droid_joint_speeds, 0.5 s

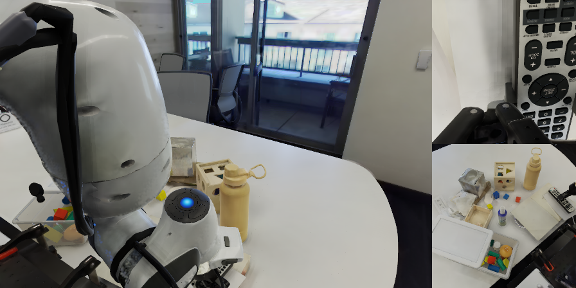R joints -78 51 18 -133 -52 185 -5, 363 -297 67, 29 12 -95, 16 97 17, 49. Camera 7 -536 648, 78 45 -44, 50 -87 -1

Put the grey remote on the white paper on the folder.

[0.01, 0.00, 0.00, -0.01, 0.07, 0.01, -0.06, 0.91]
